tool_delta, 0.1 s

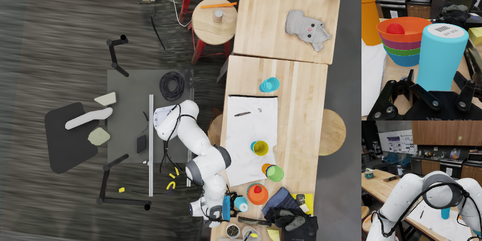R 326 1994 -495, 91 41 1, 1 0 -100, 87. Camera 2015, -2 100 0, 100 2 0

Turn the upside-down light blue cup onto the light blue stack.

R499502499500500500499
